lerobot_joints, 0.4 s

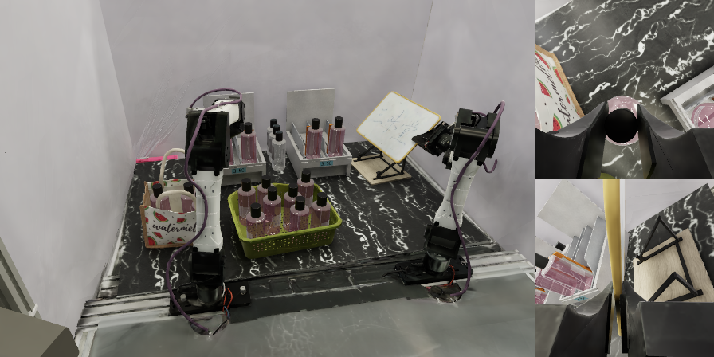R joints -36 97 44 51 -45 42, 422 -440 192, 99 17 -2, 11 -72 -68, 6. L joints -15 111 98 -58 -52 -64, 431 309 178, 40 72 -57, 87 -49 -1, 27. Camera -653 264 776, 83 -14 -54, -16 -99 0
{"right_j1.pos": -35.7, "right_j2.pos": 96.7, "right_j3.pos": 43.9, "right_j4.pos": 50.8, "right_j5.pos": -45.2, "right_j6.pos": 42.0, "right_grip.pos": 7, "left_j1.pos": -14.9, "left_j2.pos": 110.6, "left_j3.pos": 98.0, "left_j4.pos": -57.8, "left_j5.pos": -52.5, "left_j6.pos": -64.3, "left_grip.pos": 30}

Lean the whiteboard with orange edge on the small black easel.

{"right_j1.pos": -35.9, "right_j2.pos": 96.7, "right_j3.pos": 44.1, "right_j4.pos": 50.2, "right_j5.pos": -45.0, "right_j6.pos": 42.4, "right_grip.pos": 0, "left_j1.pos": -14.5, "left_j2.pos": 111.0, "left_j3.pos": 94.9, "left_j4.pos": -53.4, "left_j5.pos": -53.0, "left_j6.pos": -63.1, "left_grip.pos": 0}
